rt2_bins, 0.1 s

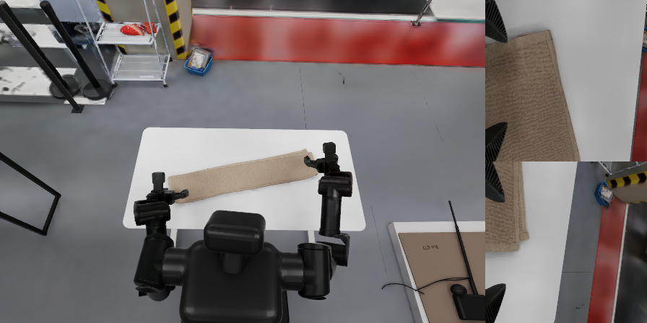R 618 -384 129, 79 8 -61, 16 -98 8, 95. L 424 301 60, 63 -20 -75, -9 -98 18, 95. Camera -110 -16 1332, 48 0 -87, 4 -100 2

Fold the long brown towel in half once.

0 123 125 120 127 139 128 0 128 128 128 128 128 128 0
